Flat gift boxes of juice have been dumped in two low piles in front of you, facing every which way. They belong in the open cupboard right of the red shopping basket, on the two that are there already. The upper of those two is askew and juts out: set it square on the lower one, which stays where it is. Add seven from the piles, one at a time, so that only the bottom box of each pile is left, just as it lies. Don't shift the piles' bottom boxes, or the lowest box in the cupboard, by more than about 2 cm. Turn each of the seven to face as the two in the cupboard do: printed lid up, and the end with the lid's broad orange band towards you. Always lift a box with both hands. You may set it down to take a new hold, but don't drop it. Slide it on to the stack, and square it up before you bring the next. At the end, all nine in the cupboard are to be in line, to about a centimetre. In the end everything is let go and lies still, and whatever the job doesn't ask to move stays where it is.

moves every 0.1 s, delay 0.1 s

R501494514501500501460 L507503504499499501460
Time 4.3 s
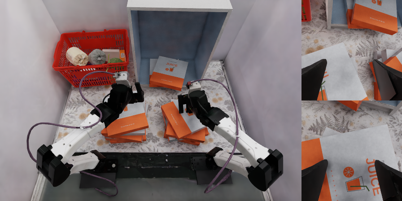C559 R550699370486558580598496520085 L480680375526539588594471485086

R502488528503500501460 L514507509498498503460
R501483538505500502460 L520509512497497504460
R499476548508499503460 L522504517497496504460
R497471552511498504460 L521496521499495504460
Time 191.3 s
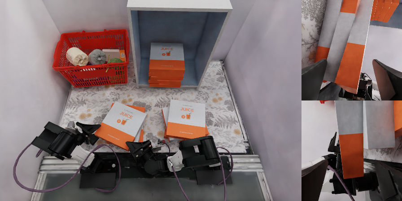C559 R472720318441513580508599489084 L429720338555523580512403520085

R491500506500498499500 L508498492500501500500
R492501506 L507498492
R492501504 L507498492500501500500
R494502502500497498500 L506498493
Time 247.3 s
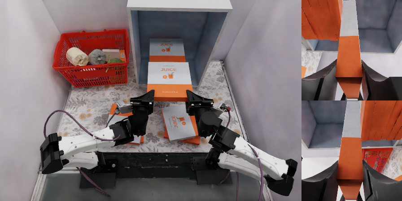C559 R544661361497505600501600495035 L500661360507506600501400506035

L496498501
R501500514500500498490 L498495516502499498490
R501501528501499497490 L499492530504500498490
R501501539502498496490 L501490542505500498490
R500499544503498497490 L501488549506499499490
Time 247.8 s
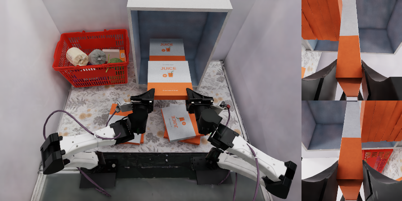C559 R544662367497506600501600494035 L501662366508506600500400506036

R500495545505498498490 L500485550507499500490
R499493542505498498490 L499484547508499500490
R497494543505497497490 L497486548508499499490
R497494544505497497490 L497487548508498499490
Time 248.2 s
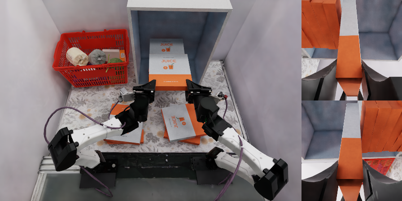C559 R546664380497505600500600495035 L502663378508505600501400505035

R497493540505497497490 L496486545508498499490
R496493542505497496490 L495486546508498498490
R495492542505497496490 L494486548508499498490
R495491540505497496490 L494485545508499498490
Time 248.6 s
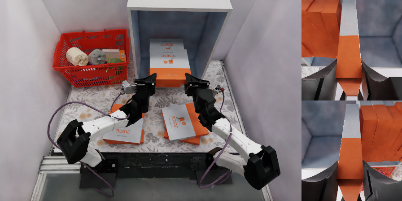C559 R547667394498504600499600496035 L503666392508504600502400504035

R495494538505496496490 L494488543508499498490
R495495532505496496490 L493488537509499498490
R495495529505496496490 L493489534509499498490
R494494522505496496490 L493488528508499498490
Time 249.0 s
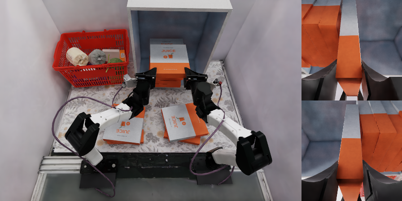C559 R547669403499503600499600497035 L503668401508503600502400502036

R493495518504496497490 L493490523507498498490
R493496515503496498490 L493492520505498498490
R492496515503496498490 L493494519505497498490
R492497514502496498490 L493496518504497498490
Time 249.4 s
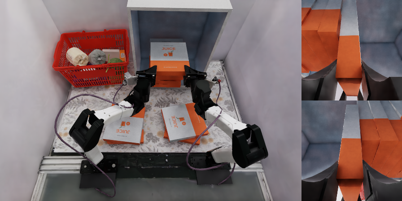C559 R547670407500501600499600499035 L504669406508501600502400501035

R491498513502496498490 L493498517503497498490
R491498512502496499490 L493499517503498498490
R490499513502496499490 L493501517502498498490
R490500512501496499490 L493502516502498498490
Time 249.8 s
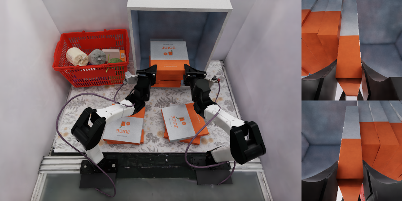C559 R548670410500500600499600500035 L504670407507500600501400500035

R490498510501496499490 L493501515502498499490
R491498508501496499490 L493500513
R491498507500496499490 L493500512
R491498506500496499490 L494500511
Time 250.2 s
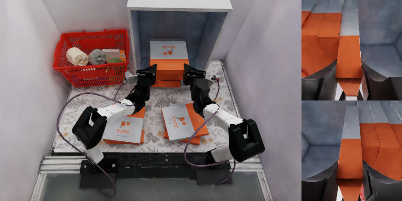C559 R548671410501499600499600501035 L504670408507500600501400500035

R491498507500496499490 L493500511
R491498506500496499490 L494500511
R493498503500496499490 L495500509
R494498500500496499490 L497499506
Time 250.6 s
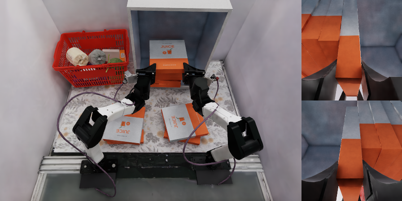C559 R547671412500499600499600501035 L503670410506500600500400500035

R495498498500496500490 L497499504
R494498497500496500490 L497499503
R494499497500497500490 L497499503
R495499497 L497499502
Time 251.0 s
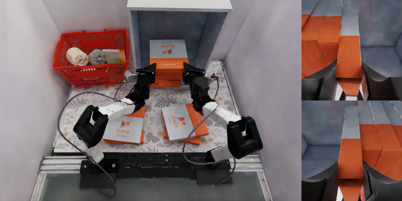C559 R547671413499499600500600501035 L503670411507499600500400499035

R495499497 L497499502
R495499497 L497499501
R495499497 L497499501
R495499497 L497499501
R496499498 L498499501
R496499498 L498499501
R496499498 L498499500
R497499498 L498499500
R497499498 L498499500
R498499498 L498499500
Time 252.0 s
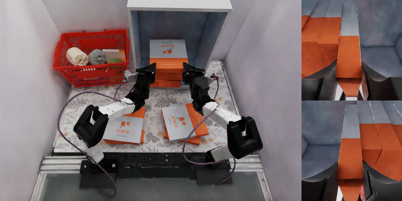C559 R546671413499499600500600501035 L503670411506499600500400499035

R498499498
hold
hold
hold
